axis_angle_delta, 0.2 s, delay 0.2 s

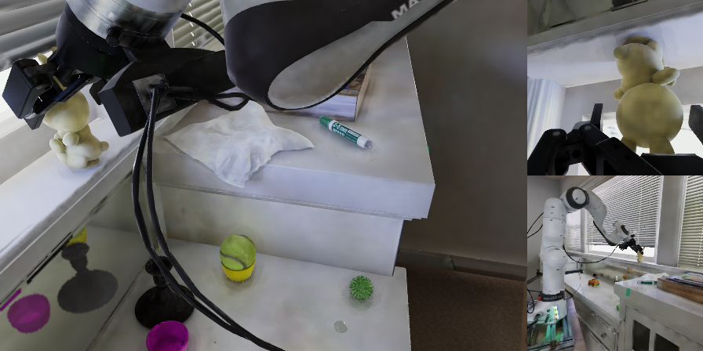R 689 171 360, 71 -5 -70, 8 100 0, 81. Camera 273 451 546, 42 -74 -52, -87 -49 0

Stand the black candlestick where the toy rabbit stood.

position: -5.7 -0.9 0.5; rotation: 0.15 0.94 -0.30 3.0; gripper: 8.1
